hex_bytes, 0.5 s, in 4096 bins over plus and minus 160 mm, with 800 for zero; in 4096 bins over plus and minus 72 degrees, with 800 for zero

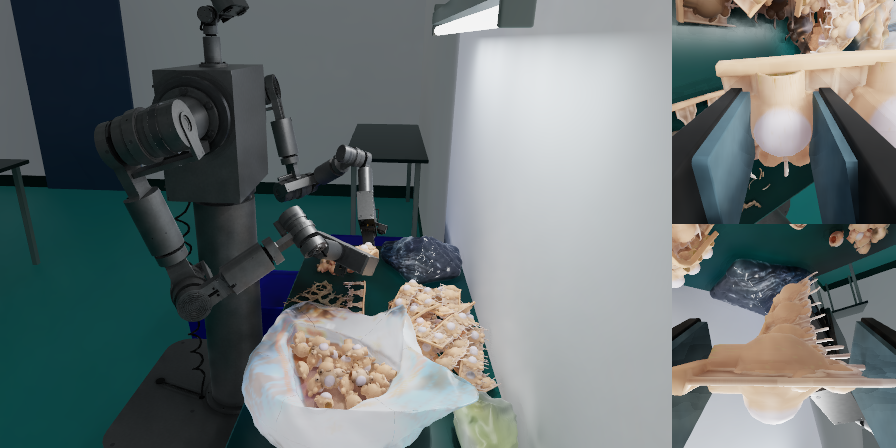R 49 503 1152, 33 43 84, -85 -25 47, 56. L 91 553 1295, 3 76 -65, -13 -64 -76, 22. Camera 715, 0 34 94, 100 0 0

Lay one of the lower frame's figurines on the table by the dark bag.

800800800800800800D108127B168D8467F0808FFF
